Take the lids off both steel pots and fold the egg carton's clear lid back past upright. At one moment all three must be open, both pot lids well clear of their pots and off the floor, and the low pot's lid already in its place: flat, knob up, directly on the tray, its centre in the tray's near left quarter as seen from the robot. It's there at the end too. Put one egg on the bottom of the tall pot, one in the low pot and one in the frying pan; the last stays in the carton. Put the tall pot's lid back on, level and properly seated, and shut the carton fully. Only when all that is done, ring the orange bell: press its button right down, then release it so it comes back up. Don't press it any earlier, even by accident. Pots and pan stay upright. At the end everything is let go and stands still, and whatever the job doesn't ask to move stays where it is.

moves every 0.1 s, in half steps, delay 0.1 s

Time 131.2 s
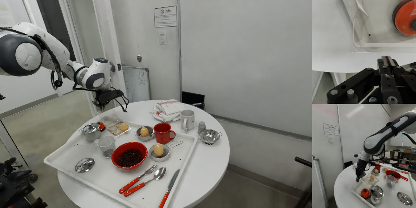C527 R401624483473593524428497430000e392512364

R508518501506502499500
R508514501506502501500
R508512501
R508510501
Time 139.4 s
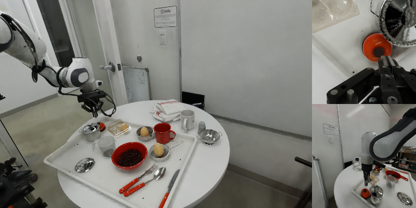C527 R396624465497600501407498463000e376500363

R504500501
R504502499
R504500499
R504500499
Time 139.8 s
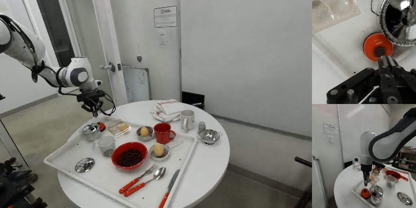C527 R396624465500600500407500464000e375501364

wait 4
R498504500
R498510502
R498512502
R497518504
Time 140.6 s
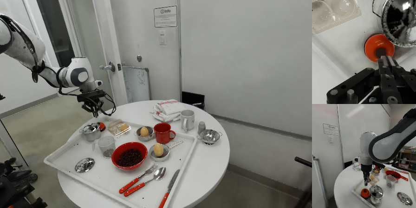C527 R396625465500600500407500464000e375501364

R499520506
R499518508
R499520508
R499520510
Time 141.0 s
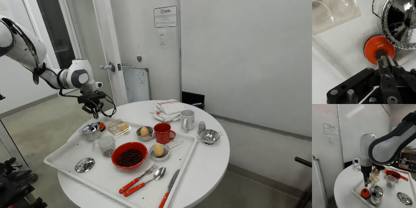C527 R396627465500600499407500463000e375503364

R499518510
R499518510
R499520510
R499518510
